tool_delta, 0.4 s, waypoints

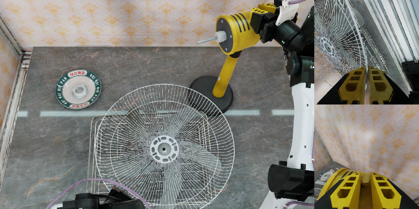R 270 571 563, -48 16 86, 88 0 48, 17. L -84 844 112, 22 92 33, -49 40 -77, 4. Camera 1029, 1 90 44, 100 -1 0

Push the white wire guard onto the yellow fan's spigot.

R497500501500498501483 L502487473505501500496
